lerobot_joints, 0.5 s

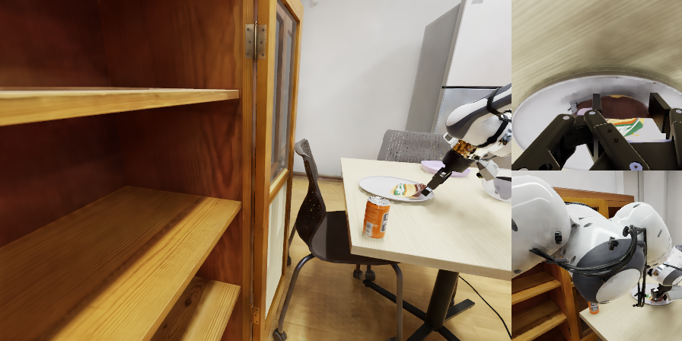R joints -58 71 31 -64 -9 140 -69, 677 -449 39, 39 17 -90, -42 91 -1, 51. Camera 94 407 385, 90 -31 -31, -32 -95 0
{"j1.pos": -58.1, "j2.pos": 70.8, "j3.pos": 31.1, "j4.pos": -63.7, "j5.pos": -8.7, "j6.pos": 139.6, "j7.pos": -69.1, "grip.pos": 58}

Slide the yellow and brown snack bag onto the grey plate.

{"j1.pos": -57.0, "j2.pos": 73.7, "j3.pos": 31.6, "j4.pos": -58.8, "j5.pos": -8.6, "j6.pos": 137.2, "j7.pos": -69.7, "grip.pos": 59}
